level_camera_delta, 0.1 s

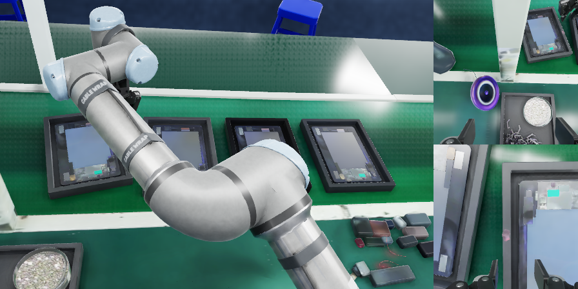R -188 746 786, 0 100 0, -95 0 -32, 44. L -385 433 322, -7 89 46, 99 0 15, 88. Camera 864, 9 71 70, 99 -12 0

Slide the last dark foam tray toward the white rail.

R493503498500500500501
